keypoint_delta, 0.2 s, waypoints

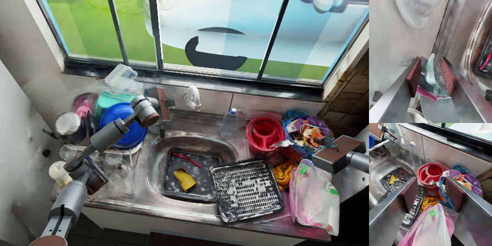R 472 978 485, -41 65 64, 85 1 53, 41. L -62 1151 762, 37 80 47, 20 42 -89, 28. Camera 1299, 0 86 51, 100 0 0

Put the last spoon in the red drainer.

R501499500496500498504500503 L503506503495488523506511477
